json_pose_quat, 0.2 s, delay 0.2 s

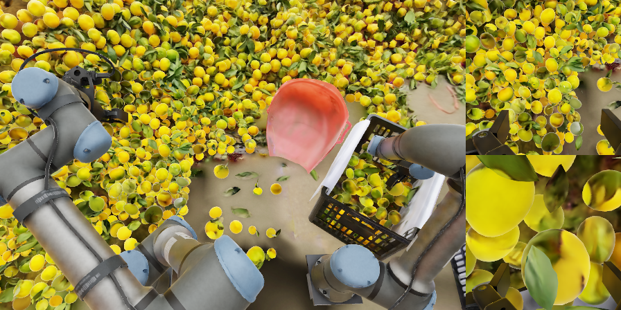R 380 -706 130, -14 -2 -99, 43 -90 -4, 87. L 378 376 609, 47 -2 -88, 0 -100 2, 87. Camera -159 30 1239, 55 -2 -84, -3 -100 0
{"right": {"position": [0.380, -0.706, 0.130], "rotation": [0.005, -0.972, -0.223, 0.072], "gripper": 0.087}, "left": {"position": [0.378, 0.376, 0.609], "rotation": [0.011, 0.970, 0.001, 0.241], "gripper": 0.087}}

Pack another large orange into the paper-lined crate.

{"right": {"position": [0.390, -0.668, 0.212], "rotation": [0.031, -0.955, -0.294, 0.019]}}
